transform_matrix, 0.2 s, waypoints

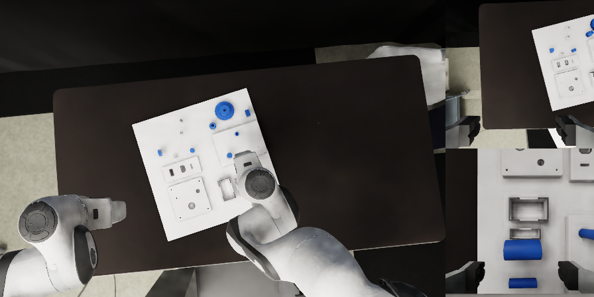R 405 -62 82, 0 0 -100, 98 22 0, 78. L 382 351 291, 1 2 -100, -3 -100 -2, 78. Camera 402 23 1285, 10 -1 -99, -10 -99 0
right matrix: -0.222 0.975 -0.002 0.405 0.975 0.222 0.002 -0.062 0.003 -0.001 -1.000 0.082; gripper: 0.078
left matrix: 1.000 -0.028 0.013 0.382 -0.028 -0.999 0.016 0.351 0.013 -0.016 -1.000 0.291; gripper: 0.078

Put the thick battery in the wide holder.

right matrix: -0.245 0.969 0.003 0.409 0.969 0.245 -0.003 -0.059 -0.003 0.002 -1.000 0.072
left matrix: 0.999 -0.028 0.015 0.380 -0.028 -0.999 0.015 0.350 0.014 -0.015 -1.000 0.292
